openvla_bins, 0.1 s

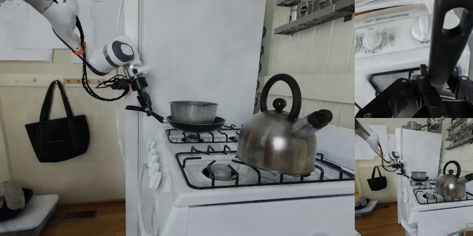R -125 -23 900, 34 93 11, 8 -15 99, 30. Camera 251, 4 -98 -17

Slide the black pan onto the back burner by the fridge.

131 128 125 128 124 128 0
